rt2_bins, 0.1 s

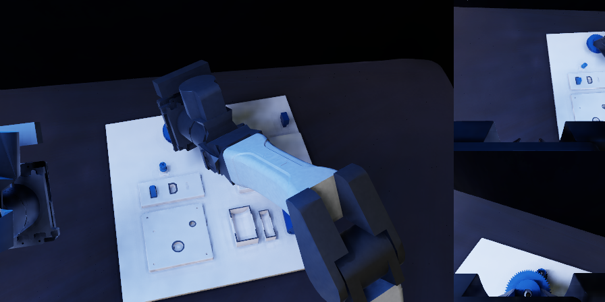R 588 3 65, 80 35 -49, 39 -92 0, 30. L 346 210 190, 63 1 -78, 2 -100 0, 23. Camera -3 3 823, 57 -9 -82, -15 -99 0

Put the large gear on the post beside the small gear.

0 128 128 128 128 128 128 255 128 128 128 128 128 128 177
